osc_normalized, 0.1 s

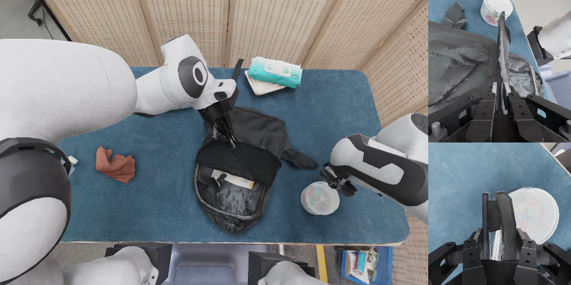R 329 -387 114, -12 5 -99, -69 72 12, 43. L 402 -31 175, -46 -50 -74, -89 19 42, 8. Camera 135 1 841, 36 2 -93, 9 -100 1

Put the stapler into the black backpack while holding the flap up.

[-0.040, 0.058, 0.009, -0.002, 0.017, -0.041, 0.94, 0.000, 0.000, 0.000, 0.000, 0.000, 0.000, 1.00]
